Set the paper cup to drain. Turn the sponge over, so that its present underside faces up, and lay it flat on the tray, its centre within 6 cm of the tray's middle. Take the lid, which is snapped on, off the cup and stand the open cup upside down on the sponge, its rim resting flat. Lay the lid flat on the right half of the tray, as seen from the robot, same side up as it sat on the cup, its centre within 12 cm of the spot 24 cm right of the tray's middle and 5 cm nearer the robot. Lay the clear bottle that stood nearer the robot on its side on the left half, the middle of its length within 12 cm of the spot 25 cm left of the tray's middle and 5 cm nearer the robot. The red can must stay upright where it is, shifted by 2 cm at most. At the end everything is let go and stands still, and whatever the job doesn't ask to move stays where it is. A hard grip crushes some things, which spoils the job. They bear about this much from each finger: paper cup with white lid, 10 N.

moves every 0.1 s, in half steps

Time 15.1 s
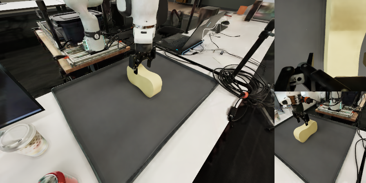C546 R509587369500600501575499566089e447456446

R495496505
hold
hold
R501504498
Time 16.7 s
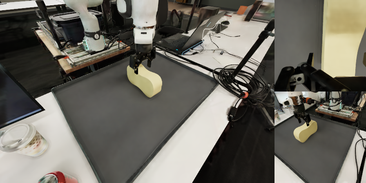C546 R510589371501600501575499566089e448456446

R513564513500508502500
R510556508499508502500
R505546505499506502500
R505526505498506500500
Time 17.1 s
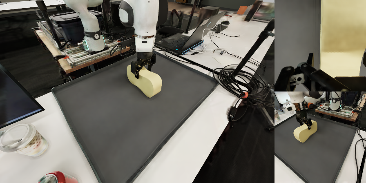C546 R511597372500600501575499566089e451459444

R505512503
R505504503498506500460
R505502505500506502460
R503502505500506502460
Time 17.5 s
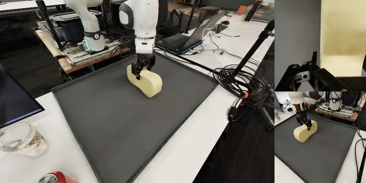C546 R511598371501600501576499566072e451460443

R503502505500506502464
R503502505500504502473
R501504504500502502475
R498500500496502507475
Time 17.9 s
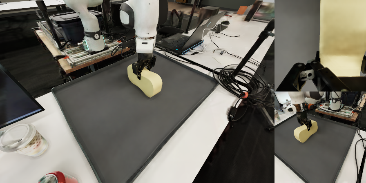C546 R512598372501600501577499564065e452460444

R495498497493500512475
R490490494481498523490
R487484491473496535490
R482478486465496543490
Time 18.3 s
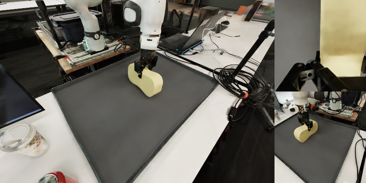C546 R513597373491599492576513563065e455460447

R474474479461496551490
R471480474459498553490
R477486471457498553490
R482496469455498554490
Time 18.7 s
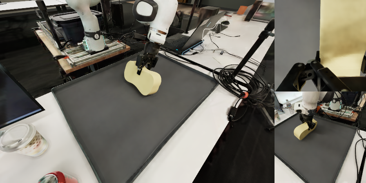C546 R509595373467590472569543559065e462461454

R486502468453498554490
R490506467453498554490
R494508465451498555490
R495506462451498555490
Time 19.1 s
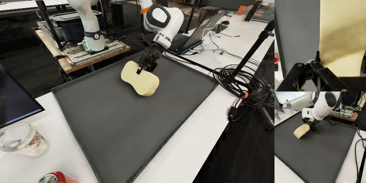C546 R507597372447572455554570547065e473469459

R497504462451496555490
R499506463454496550490
R502508465459496545490
R504510466469498532490
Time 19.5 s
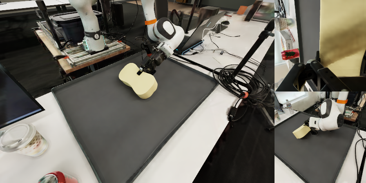C546 R506600371434548443536588532065e484482463

R505512468477498524490
R505506470485498514490
R504502472490498509490
R502498475493498506490
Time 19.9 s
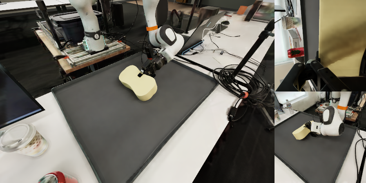C546 R506603370431541440530591527065e489489464

R501494477495498505490
R501492479495498505490
R502492481495498505490
R502494481495498505490
R502494483495498505490
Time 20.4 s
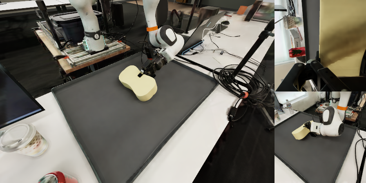C546 R506602369431539440529592526065e489489464

R503498485
R502500489
R501500494
hold
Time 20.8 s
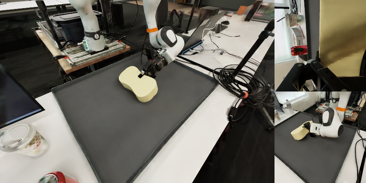C546 R506602367430537438528593525065e490491464

hold
R499500504
R499500506
R499500506
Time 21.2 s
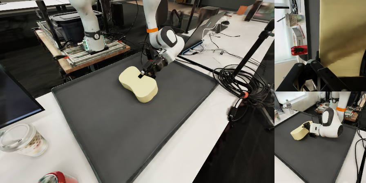C546 R506602366430537438528593525065e490491463

R499500506
R499498504
R499498504
R499498502
R499498502
R499498502502500500518
R499498504502500500518
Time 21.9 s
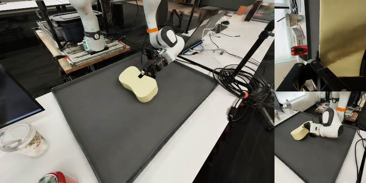C546 R506603367430537439528593525069e490491463

R499498504502500500518
R499498504502500500511
R499496502
R499496502
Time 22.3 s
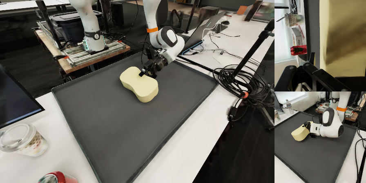C546 R507602367431538439528593525083e489491463

R501496506
R507498511
R518496524
R531494534
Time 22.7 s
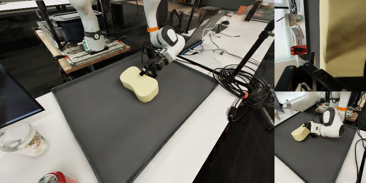C546 R508602369431538439528593525083e489490464

R543482541
R550472544505498503500
R544448539512496507500
R535428533519494510500
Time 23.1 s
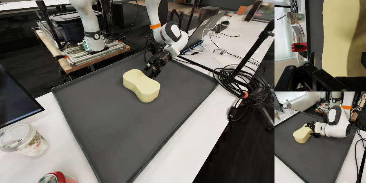C546 R514597374431538438526592528083e488488466

R512404514528492516500
R491390498535490518500
R459392475544488520500
R432400457549486523500
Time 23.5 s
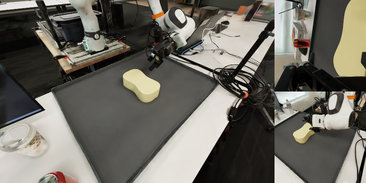C546 R515581372431542441517589543083e483478465

R402418433551484525506
R383432415552482527506
R374456403551478525505
R374474396551476523500
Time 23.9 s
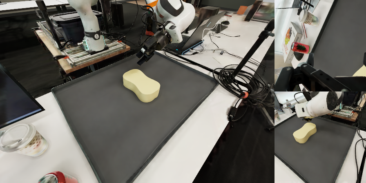C546 R498568359428546448503577564089e472468459

R376494394548476521500
R380506393546478520500
R383514390546478520500
R387518387543478518500
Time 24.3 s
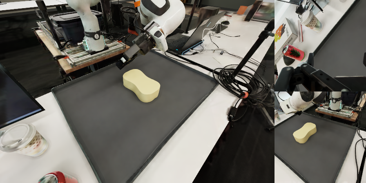C546 R477567342426549454490560579089e465465450

R388518383543478518500
R389518379542476519500
R392518374542476519500
R394518367540478521500
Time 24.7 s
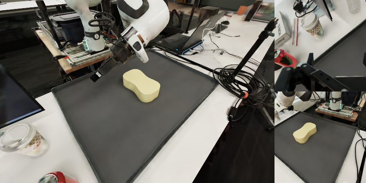C546 R457568327425553460480540589089e459466442

R397520360540478521500
R399524355539478524500
R402528357536478522500
R405534360536478520500
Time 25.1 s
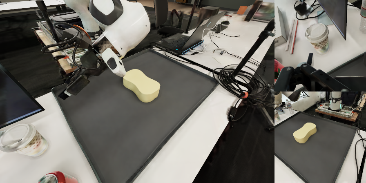C546 R437568310423552464470519593089e455471431

R409540370531482517500
R415546376528484514500
R429552394523486509500
R445554406518488506500
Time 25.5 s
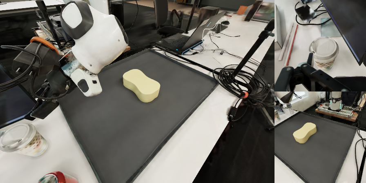C546 R420570296420551467465505593089e450480421

R468550427512488505500
R486544442509490504500
R504536458506490501500
R517530467504492499500
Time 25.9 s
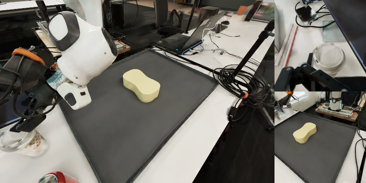C546 R414574290420550468463501593089e448485416

R521524474504492499500
R519524477504492499500
R518524479504494499500
R516524482503494497500
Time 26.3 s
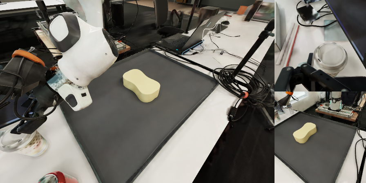C546 R415574289420551467462500593089e449486416

R514522482502494500500
R507514486
R502506491
R499500496
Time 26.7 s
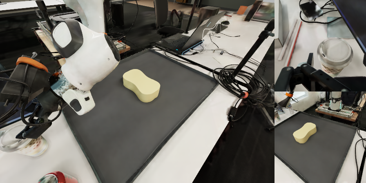C546 R417577287421551466460499592089e449489415

R498494499
R500494502
R501496504
R501498506
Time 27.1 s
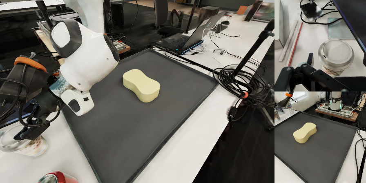C546 R417577286421551466460500592089e449489415

R501498506
R501498506
R501498506
R499500506
R499500506
R498500507
R498500507
R493506504
R488512503
R476524495
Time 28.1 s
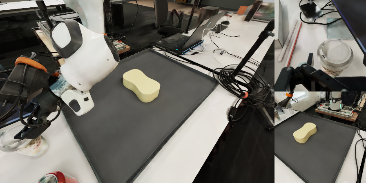C546 R416577287421551466460499592089e449490414

R467536490
R457546484
R456548480
R462544480
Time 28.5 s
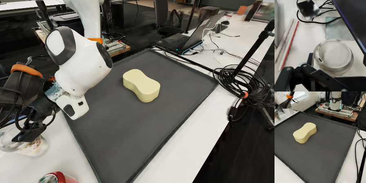C546 R410582287421551467460498592089e448491413

R468534479
R476524477
R480518476
R486512477
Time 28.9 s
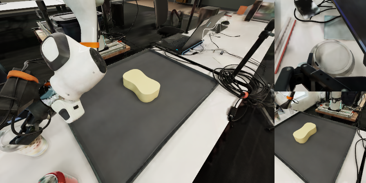C546 R406586286421552467460497592089e447493412

R486510475
R485510473
R483510473
R485510473
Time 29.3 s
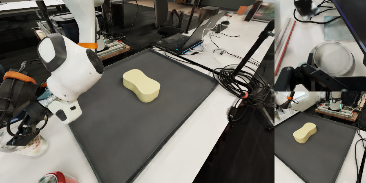C546 R404586286421552467460498592089e446493411

R486512475
R489512478
R493512479
R495512479
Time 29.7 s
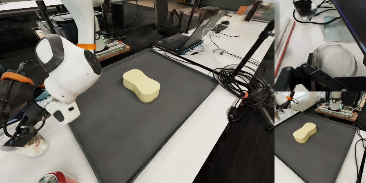C546 R403586285421552467461498592089e445494411

R497510478
R497508478
R497506480
R499504486
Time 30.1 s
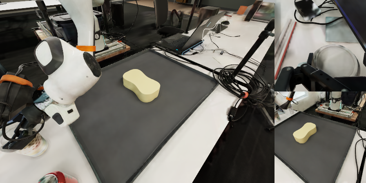C546 R403587284421551467460499592089e445496410

R500502492
R503500495
hold
hold
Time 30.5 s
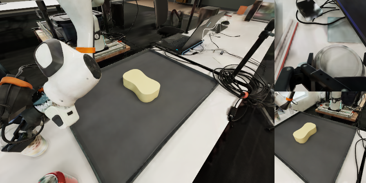C546 R403588282421551466460500592089e445497409

R501498504
R499498504
R497498505
R497498505
R499498504
R499498506
R501498506
R499498506502500500464
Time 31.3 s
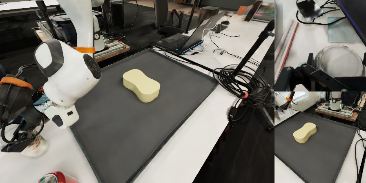C546 R403588282421551465460500592088e444497409

R499500506502502500464
R499500506502502500467
R499500506502502500476
R499504504502502500477
R499506504502502500477
R499512504
R499518504
R499518504
R499522504
R499524504
R499524504
R499524504
R499524504
R499524504
R499524504
R499524504
R499524504
R499524504
R501524504
R499524504
R501524504
R501524504
R501524504
R499524504
R499522504504500501490
R499522504509500504490
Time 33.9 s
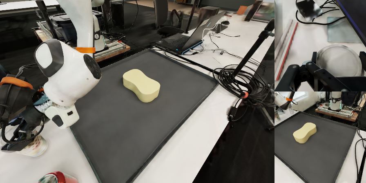C546 R403588282421551466460500592077e444497409

R499522504515500505490
R499522504520500507490
R499522504525500508490
R499522502525500508490
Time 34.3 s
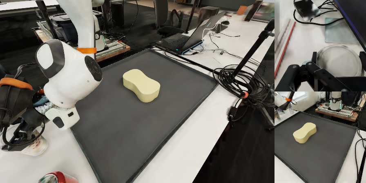C546 R403587283419550469461493592077e444498408

R499524502527500508490
R500524500529500508490
R500522500529500508490
R500524500529500508490
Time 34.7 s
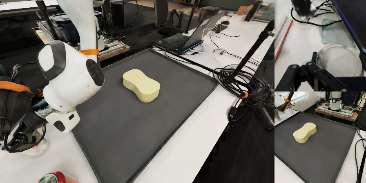C546 R403586283417549474461482590077e443501407

R501524498526500506490
R501526498522500505490
R501526498519500504490
R501528498515500501490
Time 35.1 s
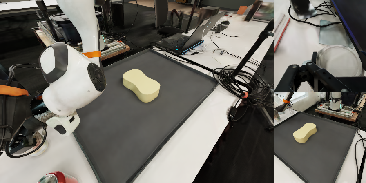C546 R403585282415547477462474589077e443505406

R500530500512500499490
R500530500510500498490
R500530502510500498490
R501530504508500498490
